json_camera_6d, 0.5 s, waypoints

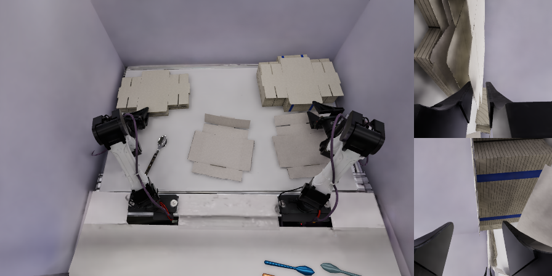R 480 -134 1029, -10 -82 56, 3 56 83, 66. L -297 -132 1107, 10 -80 58, -5 -59 -80, 19. Camera 964, -4 -46 -88
{"right": {"position": [0.480, -0.134, 1.029], "rotation": [0.995, -0.097, 0.028, 0.031, 0.557, 0.830], "gripper": 0.066}, "left": {"position": [-0.297, -0.132, 1.107], "rotation": [-0.993, -0.053, 0.102, -0.051, -0.592, -0.805], "gripper": 0.019}}

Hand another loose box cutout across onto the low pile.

{"right": {"position": [0.481, -0.147, 1.034], "rotation": [0.995, -0.095, 0.031, 0.027, 0.548, 0.836], "gripper": 0.066}, "left": {"position": [-0.289, -0.129, 1.102], "rotation": [-0.992, 0.003, 0.126, -0.065, -0.870, -0.488], "gripper": 0.022}}
